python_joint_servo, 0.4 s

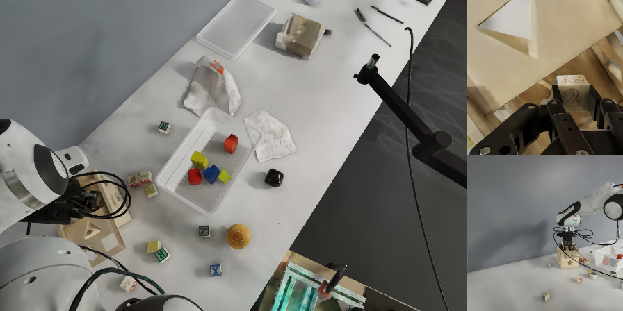R joints 9 43 -31 -79 28 104 42, 663 -132 84, -15 17 -97, 92 37 -8, 31. Camera 228 -170 845, 16 -34 -93, -91 -42 0
arm.servo_j([0.152, 0.749, -0.545, -1.373, 0.481, 1.817, 0.729])
arm.gripper.move(0.031)

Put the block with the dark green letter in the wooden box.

arm.servo_j([0.154, 0.748, -0.545, -1.377, 0.481, 1.820, 0.729])
arm.gripper.move(0.044)
